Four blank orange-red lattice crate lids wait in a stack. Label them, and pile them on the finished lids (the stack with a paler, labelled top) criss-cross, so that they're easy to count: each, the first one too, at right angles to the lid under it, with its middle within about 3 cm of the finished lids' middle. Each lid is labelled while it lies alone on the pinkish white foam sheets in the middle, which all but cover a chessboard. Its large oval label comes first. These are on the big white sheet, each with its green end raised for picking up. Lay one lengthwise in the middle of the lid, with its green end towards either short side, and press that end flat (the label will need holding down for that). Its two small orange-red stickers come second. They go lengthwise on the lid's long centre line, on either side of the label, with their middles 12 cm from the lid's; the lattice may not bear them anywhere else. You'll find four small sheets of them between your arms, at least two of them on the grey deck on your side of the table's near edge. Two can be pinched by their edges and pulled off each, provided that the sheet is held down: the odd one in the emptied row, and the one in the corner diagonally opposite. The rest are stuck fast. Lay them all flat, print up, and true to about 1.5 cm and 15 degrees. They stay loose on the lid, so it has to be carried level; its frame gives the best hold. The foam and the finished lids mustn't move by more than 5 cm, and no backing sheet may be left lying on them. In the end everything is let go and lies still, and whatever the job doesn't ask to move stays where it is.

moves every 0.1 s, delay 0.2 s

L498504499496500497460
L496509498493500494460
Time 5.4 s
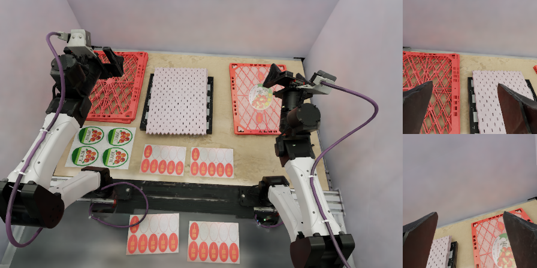C564 R564627369517474595593537493089 L417639389507508599599488494088

L489520496483498485472
L484527494475496477500
L481534492467492469500
L482540489463490465500
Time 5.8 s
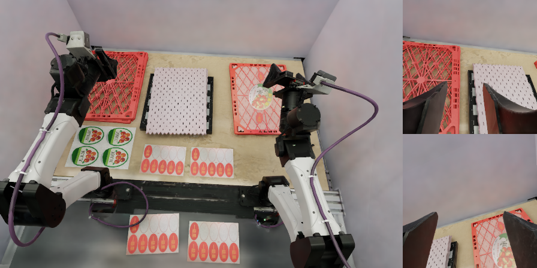C564 R564627369517474595593537493089 L413645388505521598598480500048

L484547485459486463500
L484551483457483462500
L485551481457478464500
L485549479458474466500
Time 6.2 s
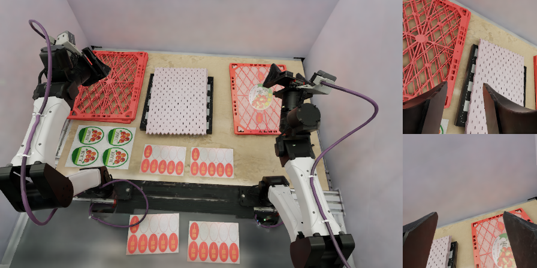C564 R564627369517474595593537493089 L404659387502555583586457527048

L485547478459470470500
L484545477459467473500
L482545478459463478500
L479544477459460483500
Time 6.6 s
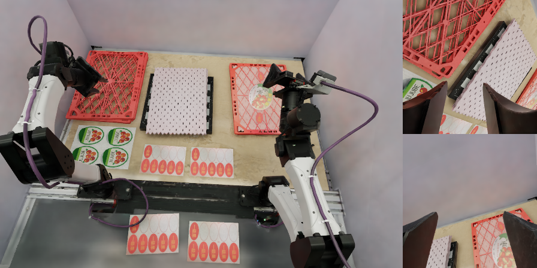C564 R564627369517474595593537493089 L399675382504585553561456566048

L478544476459458489500
L476542476459457493500
L480541479467464497500
L484540481474471500500
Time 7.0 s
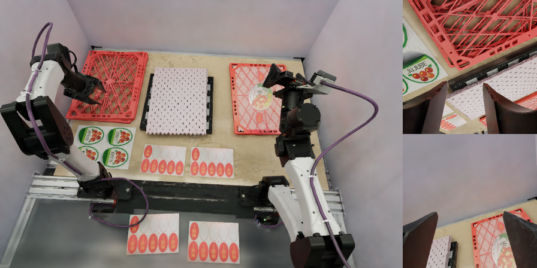C564 R564627369517474595593537493089 L393691378504599516526484595048

L490529484484481501500
L494520487490488502500
L496512489494492501500
L496508492495495501500
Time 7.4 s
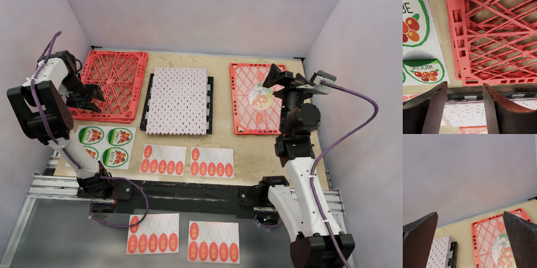C564 R564627369517474595593537493089 L390700375502600498506502600048

L496505493496496501500
L496504493496497501500
L496504492496497501500
L496504492496497501500
